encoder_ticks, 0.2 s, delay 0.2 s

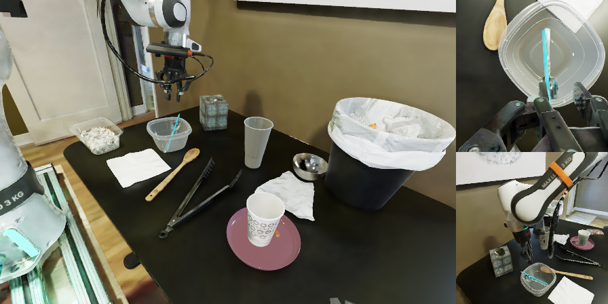R joints 32 29 -2 -106 1 122 -9, 504 295 190, -19 -11 -97, -61 80 3, 35. Camera 90 -447 501, 58 60 -55, 74 -67 6
2413,2375,2025,846,2060,3440,1949,35

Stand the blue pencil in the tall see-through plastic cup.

2423,2459,2019,962,2045,3383,1970,35
